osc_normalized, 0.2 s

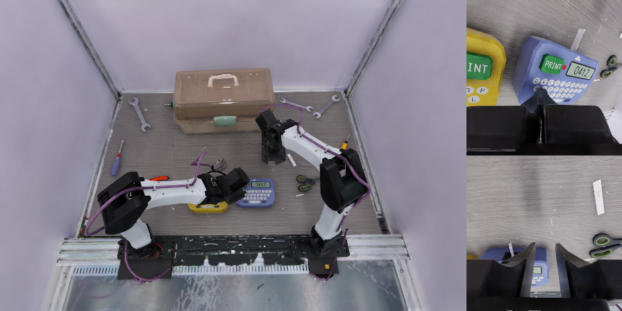R 315 -155 82, 30 -4 -95, -3 -100 3, 32. L 186 -32 59, 48 -30 -82, 32 -81 48, 0. Camera -171 -9 972, 50 1 -87, -1 -100 -1

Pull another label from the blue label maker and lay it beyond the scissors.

[-0.071, 0.194, -0.058, -0.005, -0.022, 0.051, 0.21, 0.000, 0.000, 0.000, 0.000, 0.000, 0.000, 1.00]
